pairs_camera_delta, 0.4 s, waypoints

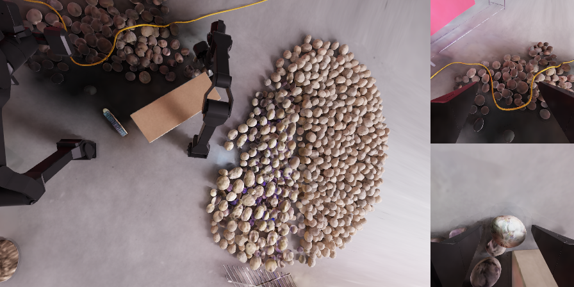R -42 -342 833, -24 -1 97, 50 86 13, 71. L -470 -310 472, -14 -78 61, 97 1 23, 86. Camera 861, 23 5 -97

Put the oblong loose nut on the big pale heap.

R: position x=+0 y=+0 z=+0 grip=-40 | L: position x=+0 y=+0 z=+0
